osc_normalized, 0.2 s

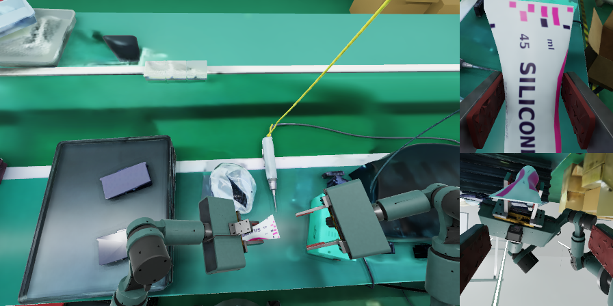R 446 -122 221, -17 94 -31, -97 -21 -11, 64. L 449 -14 165, 2 -81 -59, -98 -12 15, 36. Camera 396 74 759, 42 -5 -91, -5 -100 4

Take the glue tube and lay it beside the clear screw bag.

[0.007, -0.105, -0.017, -0.363, -0.090, 0.037, -0.51, -0.012, -0.118, -0.210, 0.330, 0.017, 0.116, 0.48]
